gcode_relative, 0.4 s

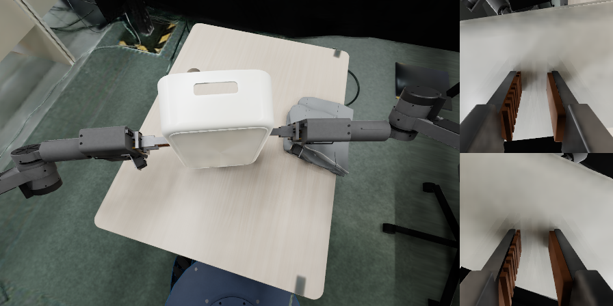R 539 -81 158, 1 100 -4, -44 4 90, 18. L 513 140 162, 11 -99 -4, 22 7 -97, 17. Base. Head 0 67. Camera 302 0 595, 39 1 -92, 0 -100 -1

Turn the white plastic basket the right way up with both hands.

T1 G91 G1 X-13.2 Y5.1 Z-12.2 A-3.8 B-13.7 C7.3 S16.8
T2 G91 G1 X-13.5 Y8.7 Z-10.4 A5.0 B-12.9 C-6.9 S17.4
